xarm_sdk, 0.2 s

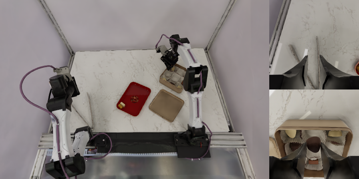R 488 -215 96, 19 27 -94, 80 -60 -1, 29. L 237 365 234, 79 20 -58, 26 -97 0, 23. Camera -190 -5 945, 50 4 -86, 0 -100 -4
right.set_servo_cartesian([488.1, -214.7, 96.0, -179.5, -19.5, 53.3])
right.set_gripper_position(279)
left.set_servo_cartesian([237.1, 365.3, 233.6, 179.6, -54.2, 15.1])
left.set_gripper_position(227)

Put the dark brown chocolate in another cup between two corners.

right.set_servo_cartesian([487.2, -216.1, 97.1, -179.7, -19.5, 53.2])
right.set_gripper_position(177)
left.set_servo_cartesian([237.1, 365.1, 233.7, 179.6, -54.3, 15.1])
left.set_gripper_position(229)
